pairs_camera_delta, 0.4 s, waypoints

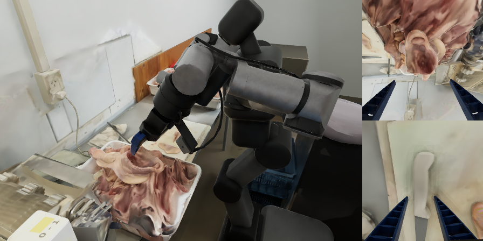R -106 25 1211, -21 72 66, 86 46 -22, 49. L -103 60 628, -45 63 64, -45 46 -77, 100. Camera 677, 0 -86 -52

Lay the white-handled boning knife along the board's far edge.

R: position x=+16 y=-58 z=-44 grip=+1 | L: position x=+0 y=+0 z=+0 rotation rx=-0.1 ry=+0.0 rz=-0.1 grip=+1
